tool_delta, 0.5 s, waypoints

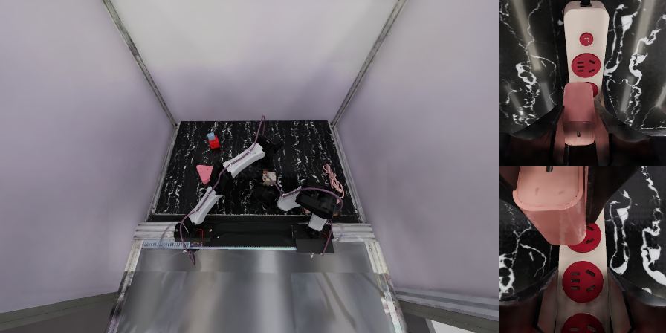R 83 940 428, 2 38 92, 100 0 -2, 46. L 72 870 466, 4 99 13, 100 -4 -3, 27. Camera 964, -1 86 50, 100 2 0

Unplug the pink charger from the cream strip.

R505510508500499499456 L540435506494536507473
